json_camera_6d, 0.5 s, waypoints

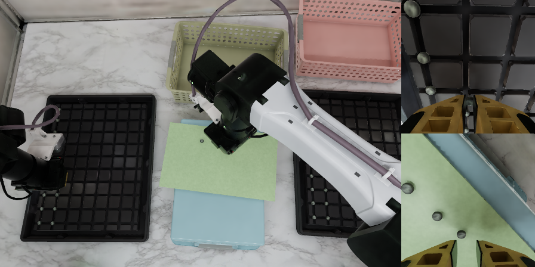R 65 14 607, 1 32 95, 75 -63 21, 18. L -340 113 661, 2 35 94, 100 -1 -2, 7. Camera 694, -1 -32 -95
{"right": {"position": [0.065, 0.014, 0.607], "rotation": [-0.663, -0.706, 0.248, 0.748, -0.630, 0.207], "gripper": 0.018}, "left": {"position": [-0.340, 0.113, 0.661], "rotation": [-0.003, -0.935, 0.354, 1.000, -0.010, -0.017], "gripper": 0.007}}

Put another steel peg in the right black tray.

{"right": {"position": [0.064, 0.015, 0.610], "rotation": [-0.672, -0.698, 0.248, 0.741, -0.638, 0.210], "gripper": 0.018}, "left": {"position": [-0.342, 0.107, 0.659], "rotation": [0.005, -0.950, 0.314, 1.000, 0.000, -0.016], "gripper": 0.002}}
